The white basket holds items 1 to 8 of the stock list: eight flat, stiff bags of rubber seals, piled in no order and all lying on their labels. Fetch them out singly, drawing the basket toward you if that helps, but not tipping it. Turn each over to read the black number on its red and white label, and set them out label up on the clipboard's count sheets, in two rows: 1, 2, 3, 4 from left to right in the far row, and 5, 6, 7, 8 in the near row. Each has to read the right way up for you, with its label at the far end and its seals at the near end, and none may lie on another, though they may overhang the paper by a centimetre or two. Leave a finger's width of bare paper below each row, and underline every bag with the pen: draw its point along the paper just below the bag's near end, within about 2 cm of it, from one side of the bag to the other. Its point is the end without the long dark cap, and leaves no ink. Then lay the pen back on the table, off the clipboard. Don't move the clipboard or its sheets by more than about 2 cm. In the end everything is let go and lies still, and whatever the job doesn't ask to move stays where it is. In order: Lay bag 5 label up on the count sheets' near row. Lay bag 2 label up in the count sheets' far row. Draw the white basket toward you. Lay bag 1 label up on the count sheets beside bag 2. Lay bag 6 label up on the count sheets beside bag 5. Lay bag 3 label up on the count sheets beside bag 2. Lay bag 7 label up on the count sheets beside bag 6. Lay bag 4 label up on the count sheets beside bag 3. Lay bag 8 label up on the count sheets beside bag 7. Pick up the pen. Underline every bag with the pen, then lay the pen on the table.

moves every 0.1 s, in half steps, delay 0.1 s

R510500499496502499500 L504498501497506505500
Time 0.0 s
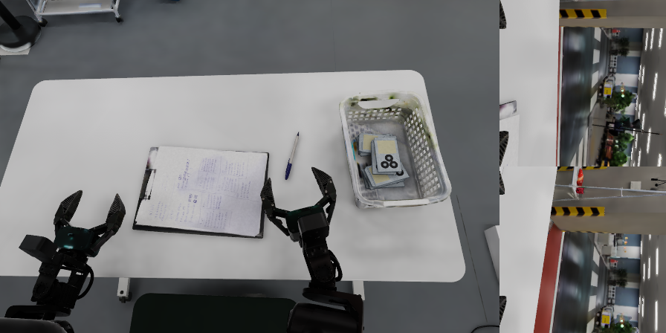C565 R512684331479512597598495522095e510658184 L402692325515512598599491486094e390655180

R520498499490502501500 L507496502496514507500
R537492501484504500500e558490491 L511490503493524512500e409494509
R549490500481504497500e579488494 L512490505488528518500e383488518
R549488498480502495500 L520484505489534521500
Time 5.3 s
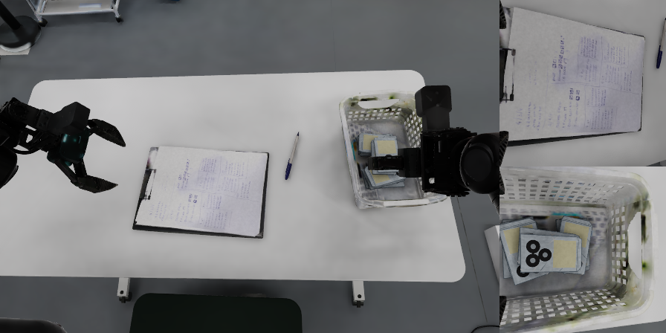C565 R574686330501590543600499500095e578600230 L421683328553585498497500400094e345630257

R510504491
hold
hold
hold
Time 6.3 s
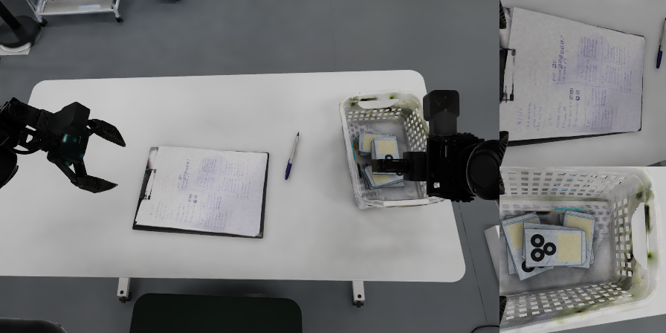C565 R575687329501591542600500498095e579599228 L422683328553585498497500400094e344629258

L492500502e467434517
L494500501e471428518
L494502500e474422519
L489502505e474414519
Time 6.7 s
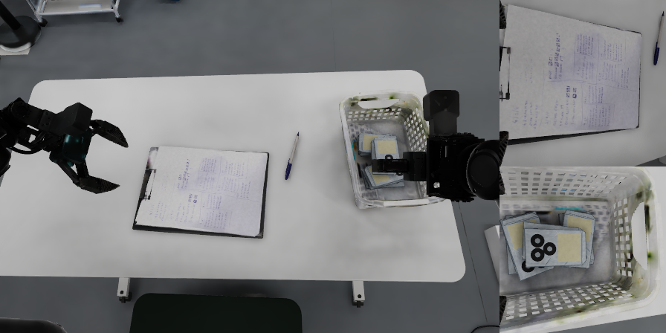C565 R575687329501591542600500498095e579599228 L423683328553585497495500400094e340620261

L488502503e478408520
L486502503e483402521
L486500503e488392524
L486500503e490404519
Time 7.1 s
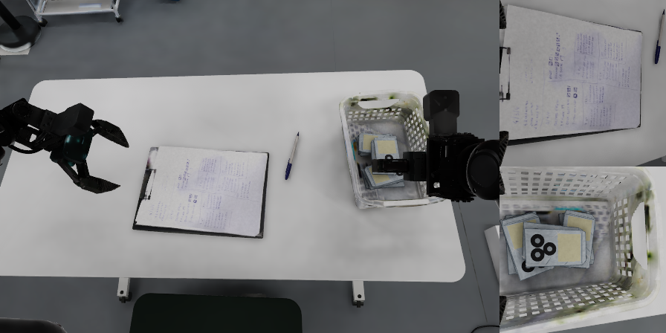C565 R575687329501591542600500498095e579599228 L423683328553585497495500400094e338609264

L487500505
L483500506500492500500
L485500506500492498500e493448506
L490500502500494498500e496450507
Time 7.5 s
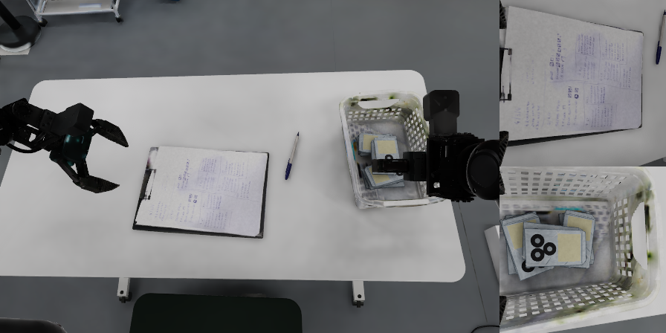C565 R575687329501591542600500498095e579599228 L423683328552585497494500400094e338604266

L485500506500494500500
L487500507500492498500
L489500507500492498500
L489498505
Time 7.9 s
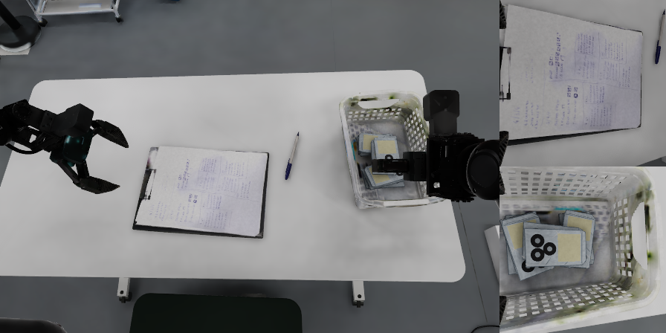C565 R575687329501591542600500498095e579599228 L422683328553585498496500400094e338600266

L492502500
L496502499
hold
hold
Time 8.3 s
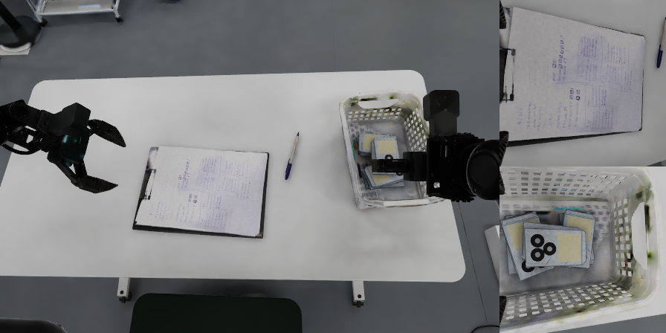C565 R575687329501591542600500498095e579599228 L421683328553585499497500400094e337599266

hold
hold
R501508518500500500485
R503516536500500500485
